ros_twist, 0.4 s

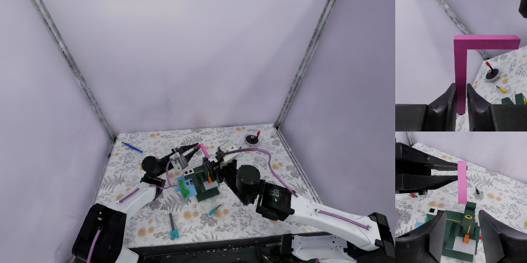R 262 -23 351, 89 45 -9, 45 -89 8, 43. L 358 26 321, 28 -92 28, -66 -40 -64, 12. Camera -95 53 879, 70 -5 -72, -9 -100 -2

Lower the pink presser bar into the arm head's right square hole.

right_twist: {linear: {x: 0.050, y: 0.020, z: -0.003}, angular: {x: -0.01, y: 0.00, z: -0.01}}
right_gripper: {position: 0.042}
left_twist: {linear: {x: 0.000, y: 0.000, z: 0.000}, angular: {x: 0.00, y: 0.00, z: 0.00}}
left_gripper: {position: 0.000}
